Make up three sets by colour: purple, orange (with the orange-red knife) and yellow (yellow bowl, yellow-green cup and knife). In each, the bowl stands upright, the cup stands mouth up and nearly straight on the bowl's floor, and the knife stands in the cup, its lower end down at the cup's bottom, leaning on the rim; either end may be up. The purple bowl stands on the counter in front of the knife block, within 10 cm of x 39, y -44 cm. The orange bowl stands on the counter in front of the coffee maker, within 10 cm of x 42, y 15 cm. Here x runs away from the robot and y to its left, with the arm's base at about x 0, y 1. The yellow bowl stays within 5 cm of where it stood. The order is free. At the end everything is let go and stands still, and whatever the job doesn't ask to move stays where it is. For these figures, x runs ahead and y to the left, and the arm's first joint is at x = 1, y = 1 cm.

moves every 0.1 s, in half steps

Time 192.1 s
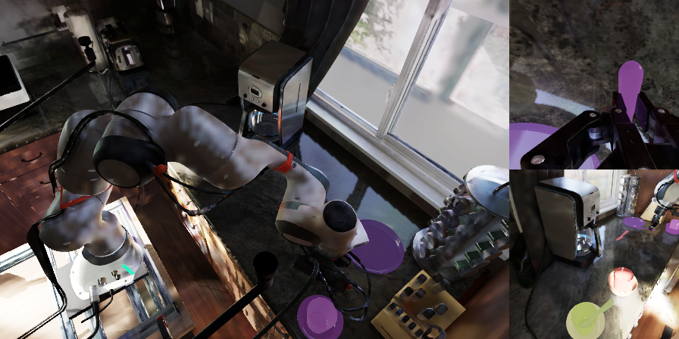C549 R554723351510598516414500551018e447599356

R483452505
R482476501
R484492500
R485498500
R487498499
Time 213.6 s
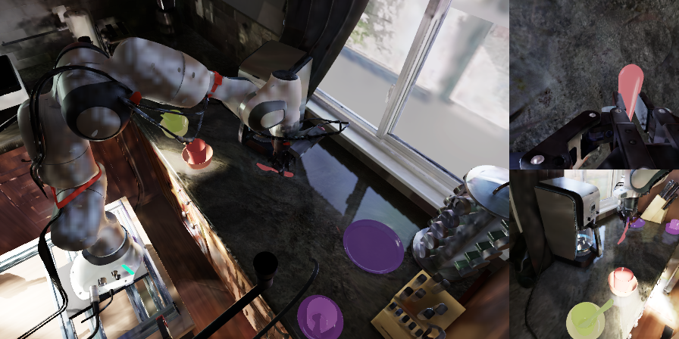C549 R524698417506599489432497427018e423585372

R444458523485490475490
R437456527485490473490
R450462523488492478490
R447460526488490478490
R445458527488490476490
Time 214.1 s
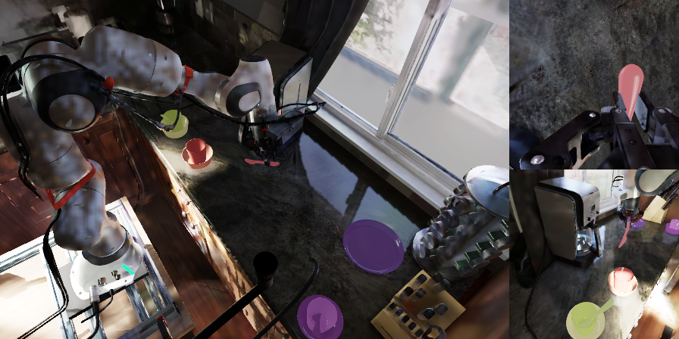C549 R512692422517597482434497425018e411581371

R438456531485490475490
R448462524489492480490
R442460523489492480490
R442456523489492480490
R433452528486492479490
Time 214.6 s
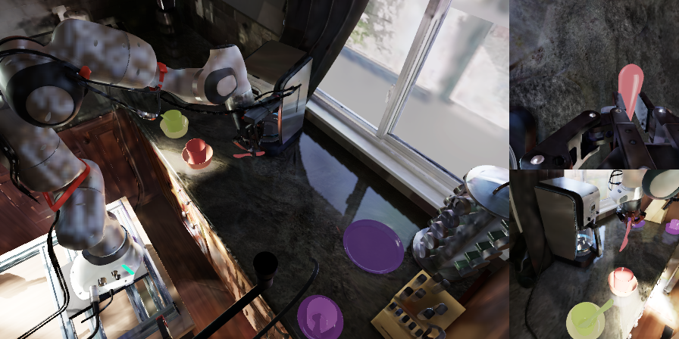C549 R500687428527593476437498422018e400579370

R448458524489492482490
R444458525489492480490
R443456525489492480490
R434456532488490478490
R449460528491492482490
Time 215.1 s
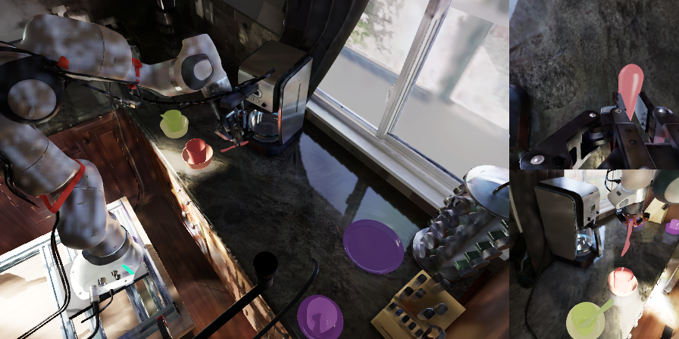C549 R487681434535589470440497420018e391579369

R447458528491492482490
R445456529491492480490
R437454535490490478490
R428454541490488476490
R424454542489488474490
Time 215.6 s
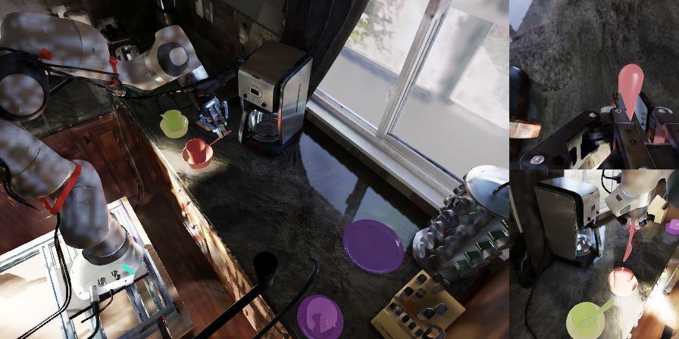C549 R473676439544583466443497418018e384579367

R441460534492490477490
R448466532492490477490
R454472531493490479490
R461484531493490479490
R462492530493492481490
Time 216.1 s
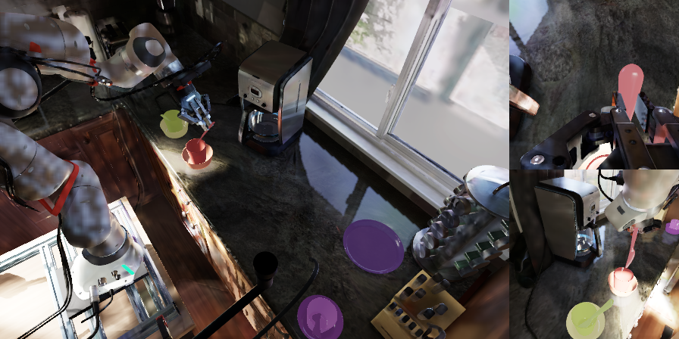C549 R461673444554575462446497416018e380579367

R476506527496492485490
R486520526497494490490
R494536524500494494490
R498546525501496496490
R497558530501496498490
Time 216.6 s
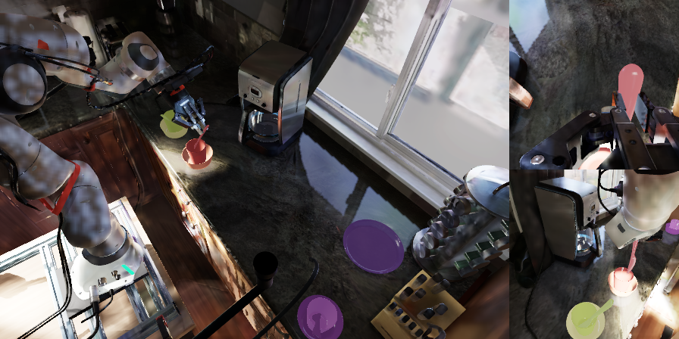C549 R457678444558571460446497416018e381579369

R495566534503494497490
R495568536504492499490
R496564538506492498490
R499552537506492498490
R499542535506494498490
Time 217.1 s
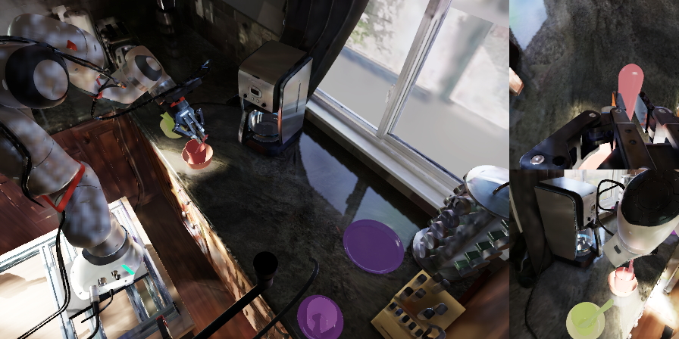C549 R455690445558571459446496416018e388580374

R501534535506494498490
R503528534506494498490
R505520534506492498490
R505518534508492498490
R505516534508492498490
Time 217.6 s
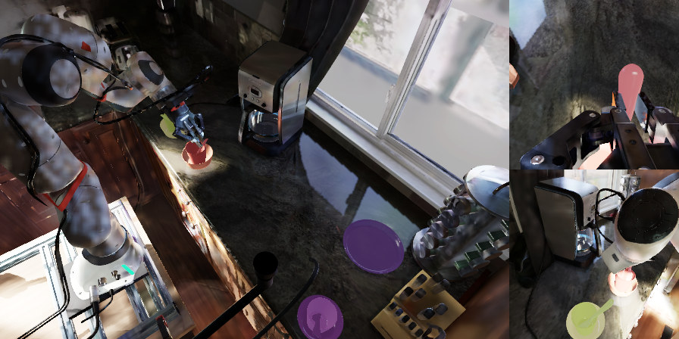C549 R454695446558571459445496416018e392580376

R504514532508492498490
R504516532506494498490
R504516530506494498490
R504512530506494498490
R506508530506492498490
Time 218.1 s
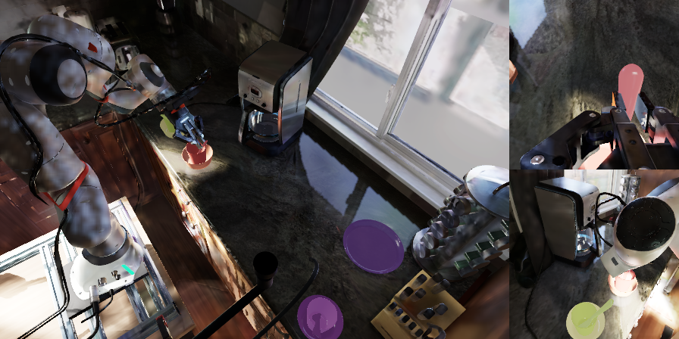C549 R454697446558571459445497416018e394580377

R506504530506492498490
R506502530506492498490
R506502530506492498490
R506502530506492498490
R505502526506494498490
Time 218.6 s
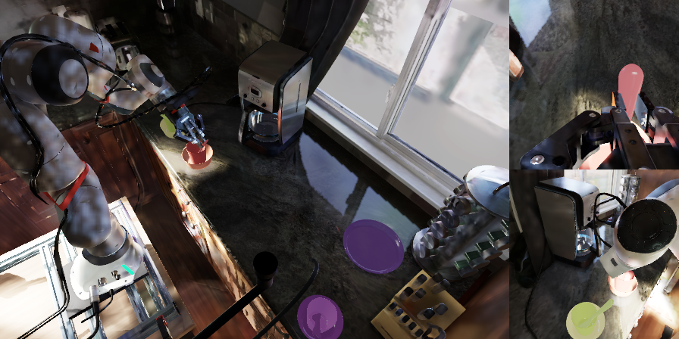C549 R454697448559571462447498415018e394580378

R503500518
R501498512
R500498508
R500498506
hold
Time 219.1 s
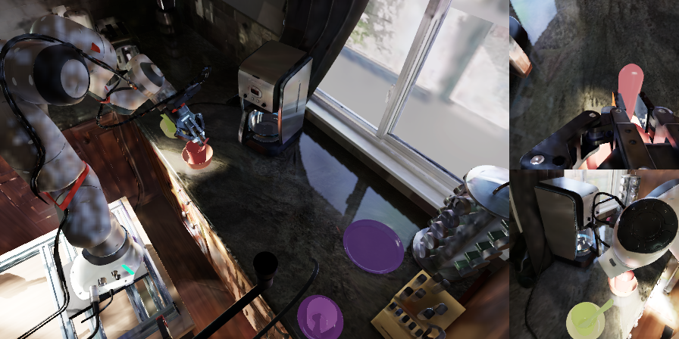C549 R454697450560571464448500414018e395580378

hold
hold
hold
R501498496
R501498496
R501498496
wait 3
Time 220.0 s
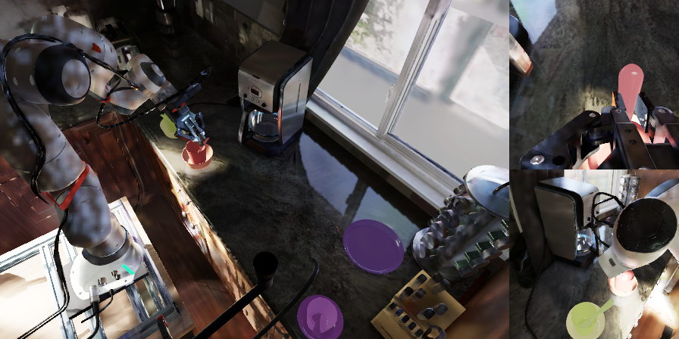C549 R454698450560572464448500414018e395580378

R499498498498500501526
R499498498498500501526
R499498498498500501526
R499498498500500500517
R499498498500500500508
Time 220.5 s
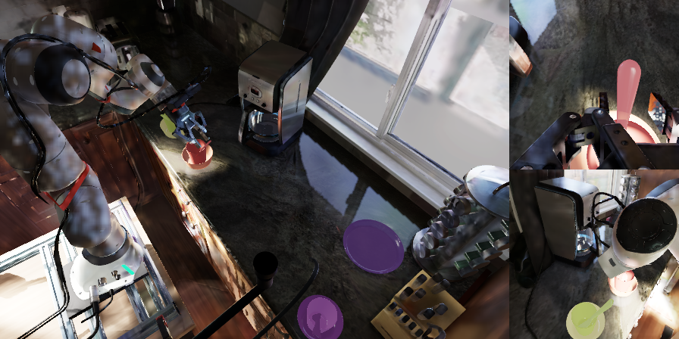C549 R454697450560571463448499414044e395580378

hold
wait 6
R491480504
R480462511
R464434520500500500540
R451414527499500502540
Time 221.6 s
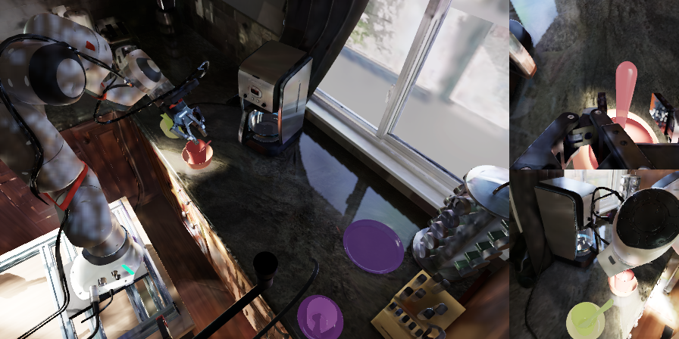C549 R452692452560571463448500415052e392580377

R444400531499500502540
R442396532499500502532
R459428523499500504523
R474462513499500504514
R488490503497500505505
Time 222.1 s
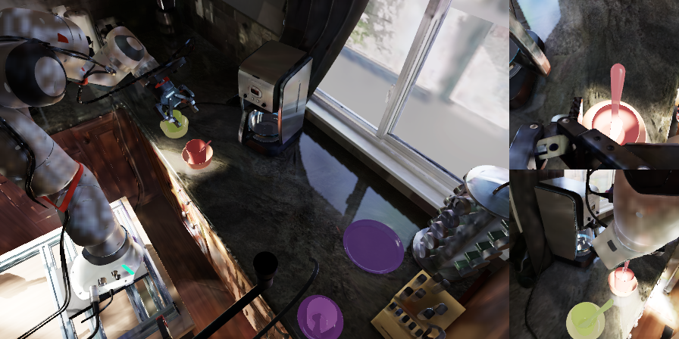C549 R445677456561570464448502415088e386580373

R496506499497500505500
R496508499498500507500
R496508499498500507500
R498508501
R500506500
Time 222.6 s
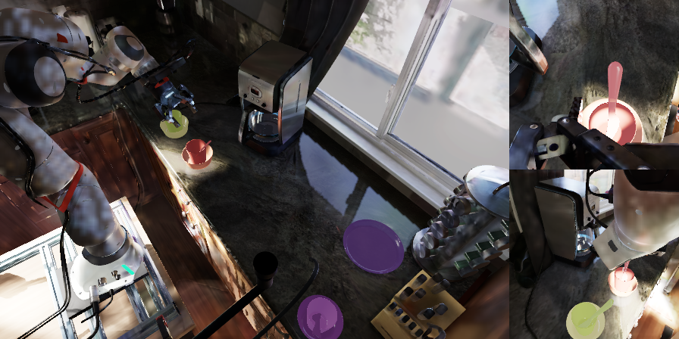C549 R444677456560571463448500414088e385580373

R502504501
R501502502
R501502504
R499500504
R499500504
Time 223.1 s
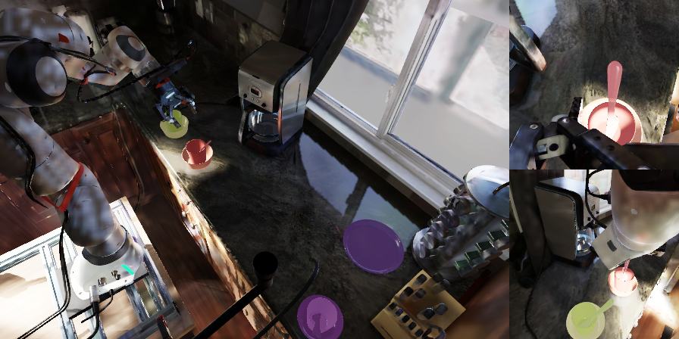C549 R444678456559572463448499415088e386580373

hold
hold
hold
hold
hold
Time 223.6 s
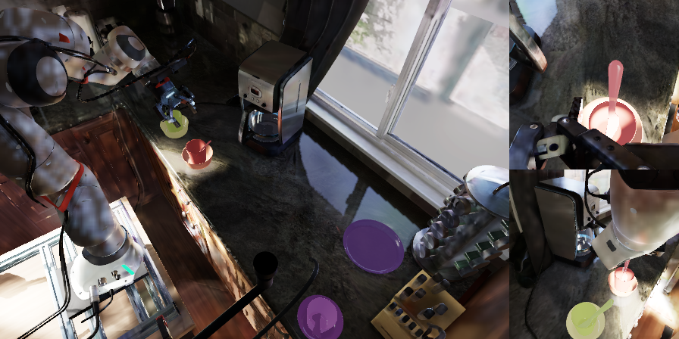C549 R444678456559572463448499415088e386580373

hold
hold
hold
hold
hold
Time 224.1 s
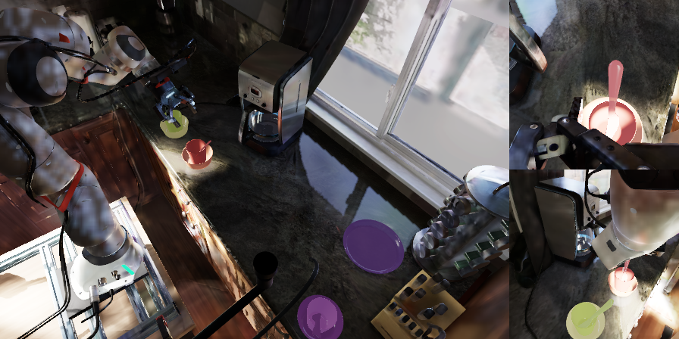C549 R444678456559572463448499415088e386580373

hold
hold
hold
hold
hold
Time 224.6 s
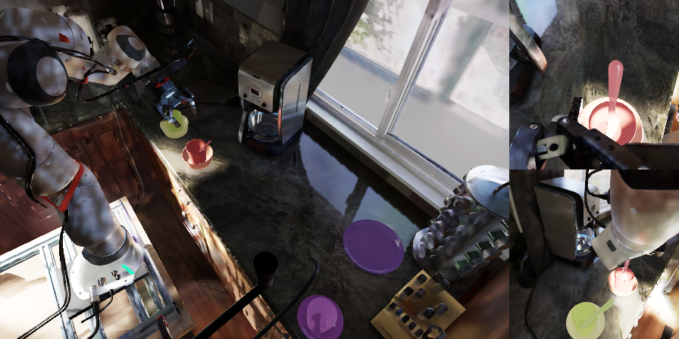C549 R444678456559572463448499415088e386580373

done
